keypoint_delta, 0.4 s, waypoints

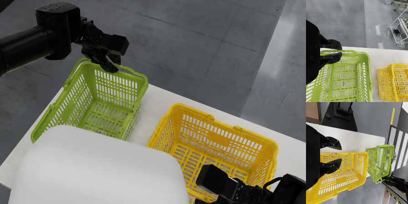R 126 849 295, -39 83 40, 45 -21 87, 40. L -125 879 748, 33 92 22, -37 33 -87, 9. Camera 1075, 0 83 56, 100 0 0

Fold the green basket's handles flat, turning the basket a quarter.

R498498501497500497501497505 L507496500505497508500503491
